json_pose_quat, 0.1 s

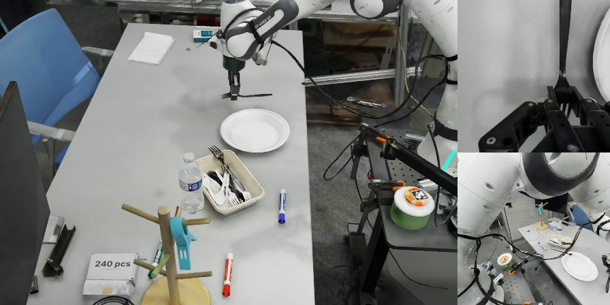R 637 -268 57, 0 2 -100, -17 99 2, 24. Camera 579 1131 1071, 4 -74 -68, -100 -6 0
{"arm": {"position": [0.637, -0.268, 0.057], "rotation": [0.000, -0.084, 0.996, 0.008], "gripper": 0.024}}

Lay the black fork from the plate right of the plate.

{"arm": {"position": [0.643, -0.273, 0.034], "rotation": [0.001, -0.066, 0.998, 0.001], "gripper": 0.000}}
